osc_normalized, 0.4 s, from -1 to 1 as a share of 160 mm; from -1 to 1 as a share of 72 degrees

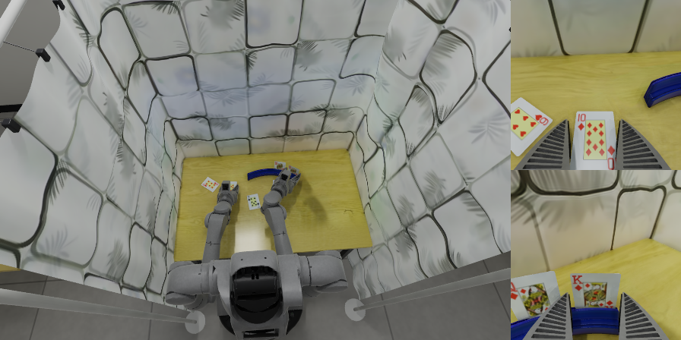R 598 -228 68, 73 -45 -50, -52 -85 0, 70. L 562 118 24, 74 -6 -67, -8 -100 0, 67. Camera -147 -12 1447, 49 -1 -87, -6 -100 -3

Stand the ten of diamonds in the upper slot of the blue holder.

[-0.114, 0.060, 0.049, -0.072, 0.040, 0.055, -0.05, -0.046, -0.004, -0.041, 0.000, -0.005, 0.000, -0.02]
